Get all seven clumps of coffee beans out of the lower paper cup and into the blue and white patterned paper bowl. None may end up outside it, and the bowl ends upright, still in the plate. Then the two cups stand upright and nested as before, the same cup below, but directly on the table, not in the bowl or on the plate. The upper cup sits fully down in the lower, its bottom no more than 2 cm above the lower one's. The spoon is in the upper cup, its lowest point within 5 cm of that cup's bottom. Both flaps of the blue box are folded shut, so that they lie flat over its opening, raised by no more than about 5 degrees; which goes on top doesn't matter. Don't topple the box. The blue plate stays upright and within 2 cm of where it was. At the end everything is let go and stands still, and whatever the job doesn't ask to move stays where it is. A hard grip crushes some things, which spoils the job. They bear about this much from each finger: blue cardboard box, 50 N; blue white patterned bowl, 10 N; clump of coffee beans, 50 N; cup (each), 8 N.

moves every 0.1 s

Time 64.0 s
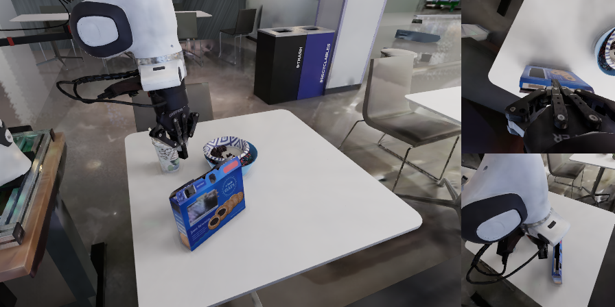C535 R476587371513599491559500581000e371459391

R517494465499514499500
R516495467499512499500
R510504477499508501500
R506511488499505501500
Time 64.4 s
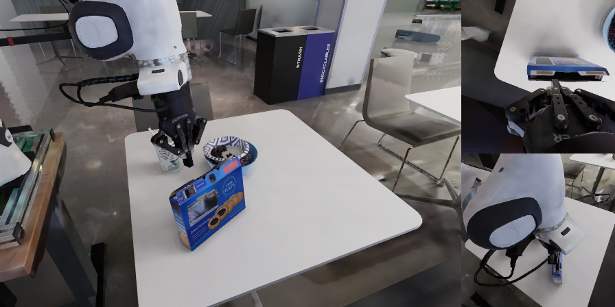C535 R480586363514598489567499574000e373460390

R503516496500502502500
R502513499
R503511499
R504509499
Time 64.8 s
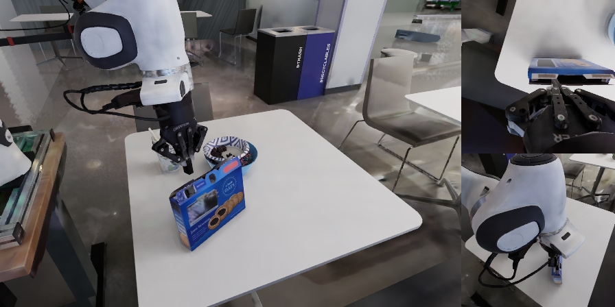C535 R480590362512599488568500573000e376461390

R504509499
R503510499
R503510499
R503509499
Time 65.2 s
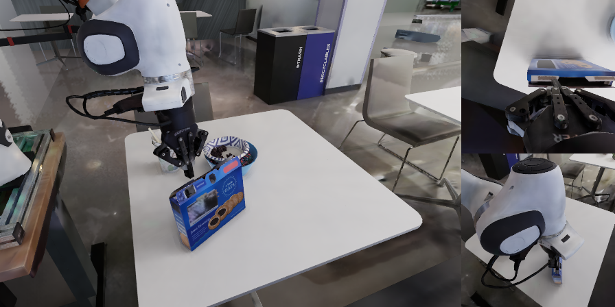C535 R480593362512599488568500573000e378462389

R503506499
R502503499
R502501499
R502500499
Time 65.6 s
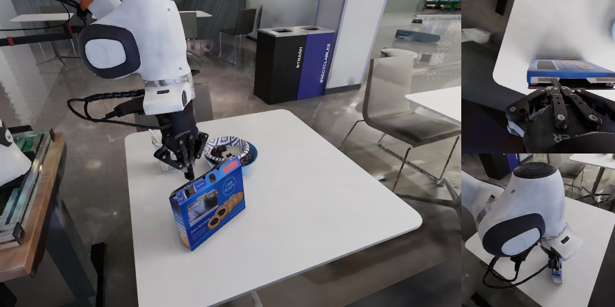C535 R480595362512599488568500573000e379463389

R502500499
R502500499
R502500499
R502500500
R502500501
R501501502
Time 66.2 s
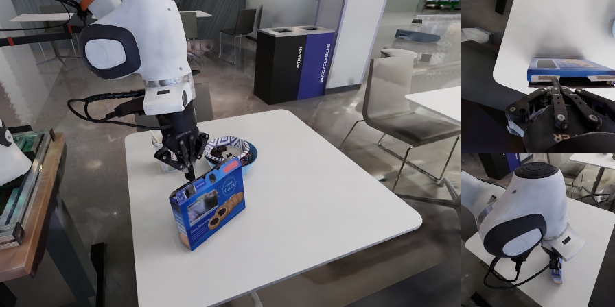C535 R481594361512599488569500573000e379463389

hold
hold
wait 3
R499502500
R499506500
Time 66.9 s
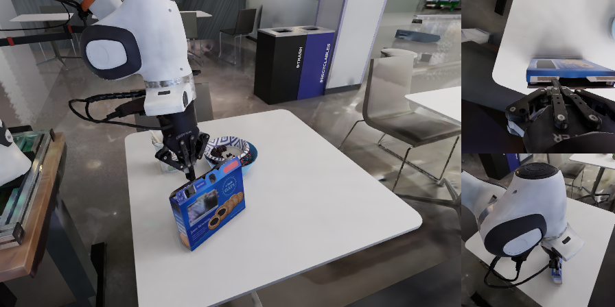C535 R481595361512599489569500573000e380463389

R499509500
R500511500
R501512499
R501512498
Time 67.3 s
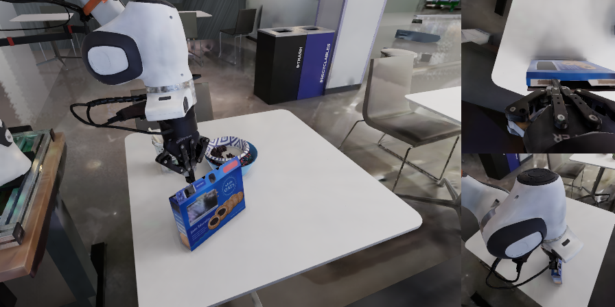C535 R481598361512599489569500573000e381464389

R502512497
R504512497
R504512497
R505513497
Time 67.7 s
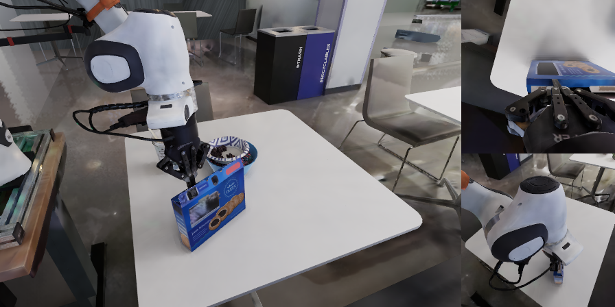C535 R481601361512599489569500572000e383465389

R504513498
R502514499
R500515501
R499516502
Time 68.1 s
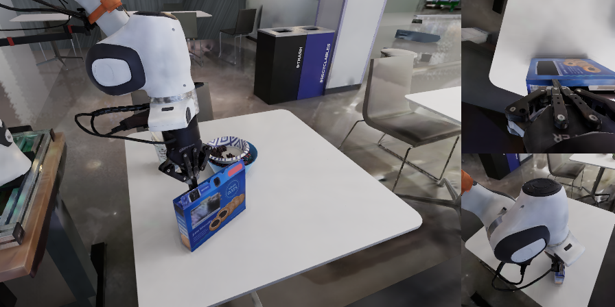C535 R482601360513598488569500572000e384466388

R497503503
R496490504
R494476506502499503500
R492463508504499505500
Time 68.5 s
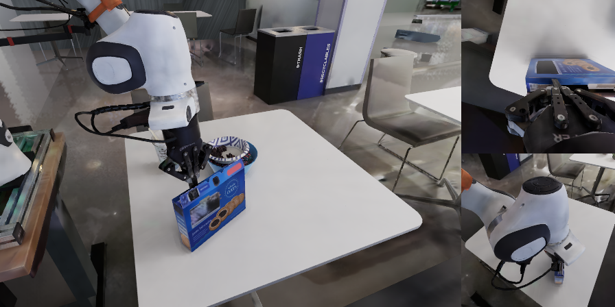C535 R482600360512599489570500572000e384465388

R496463506508498510500
R500469503511498512500
R504480500512497512500
R505493497511497512500
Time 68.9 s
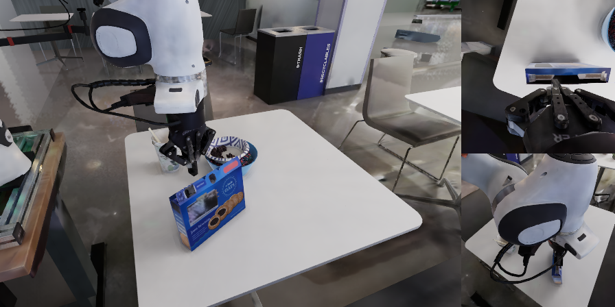C535 R482591362503600498570499571000e381464388

R505503496510497512500
R505508497507497509500
R506509497508497509500
R505509497509497509500
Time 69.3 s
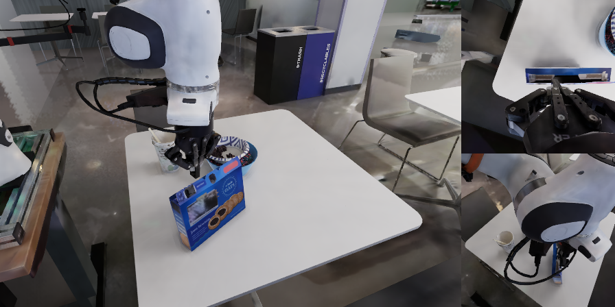C535 R483592361493599507570500571000e387468385

R504505497507498508500
R504503496505498505500
R503501498503498503500
R501499500502497502500
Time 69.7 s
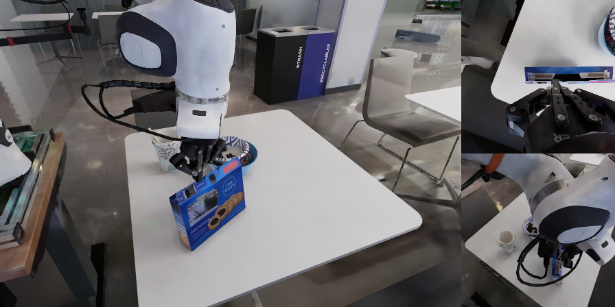C535 R485594360489599512570500571000e391471383

R499498501501497502500
R498498501501497502500
R498498500
hold
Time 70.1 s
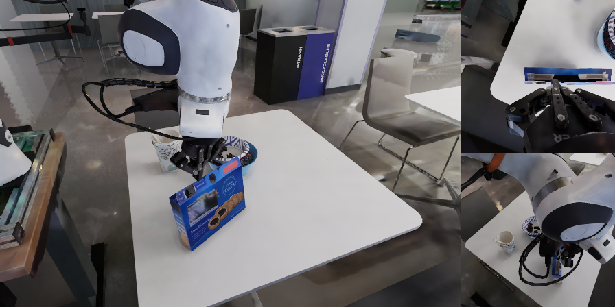C535 R485593360487598512569500573000e391471383

hold
hold
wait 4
R498508501
R496517503
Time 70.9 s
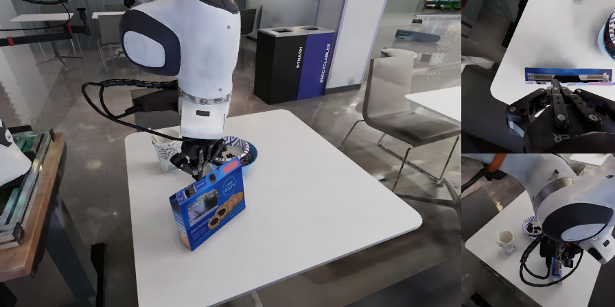C535 R484594360486598513568500573000e392472383

R496516506
R496513508500500498500
R495513510
R493515512
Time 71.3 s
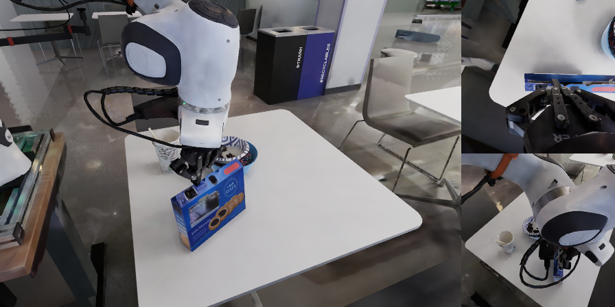C535 R483598361485598513568501573000e393473383

R492519511499501498500
R491522510499500499500
R494521508
R497519506
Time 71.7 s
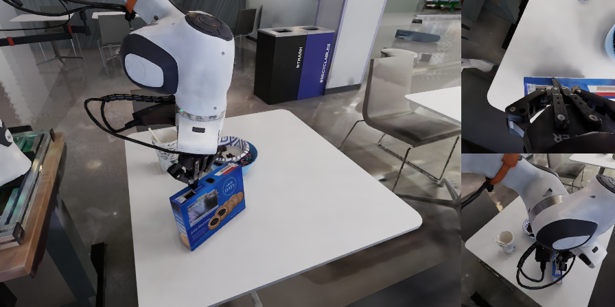C535 R481601362485598513568501573000e393473383

R498517505
R498517505
R501501503
R503484502499501497500
R503465502499501497540
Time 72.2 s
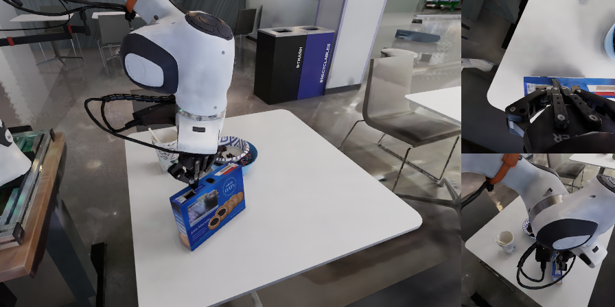C535 R482600362486598513568501573001e393472383

R502447502499501497540
R511436503499501499540
R521433503499501500540
R527452502498502500540
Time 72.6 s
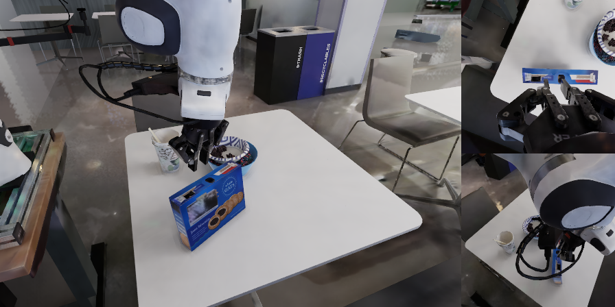C535 R486583363488598514567498574033e389469384

R527474502498502500540
R524493502498502501540
R521504502498502502540
R519507501498502502533
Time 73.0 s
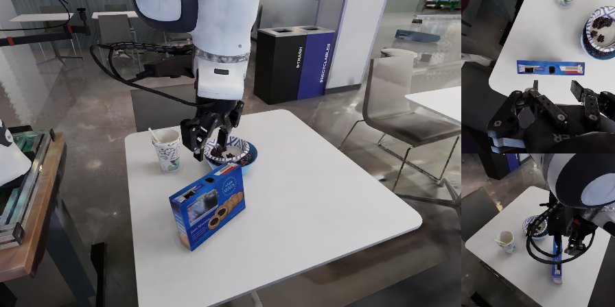C535 R493578363488598514567498574068e391471384

R517505501498502502524
R515502502498502501515
R514500502498502501506
R513499503
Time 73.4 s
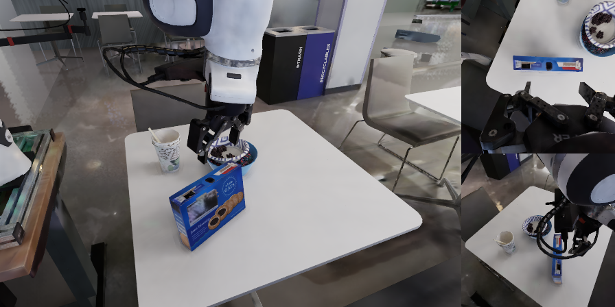C535 R496579363487598514567499574088e395474384

R512500503
R509500503
R507501502
R504501502
